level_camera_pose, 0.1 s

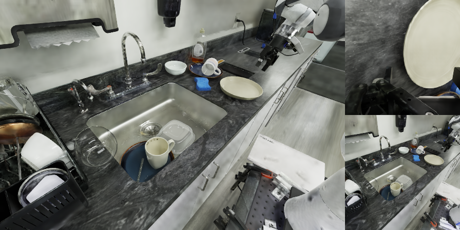R 502 353 831, -41 89 -22, -76 -46 -46, 86. Camera 463, 4 65 76, 100 -5 0
R625588458459589478424454454086

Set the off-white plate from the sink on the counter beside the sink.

R626586456461589477423455455088
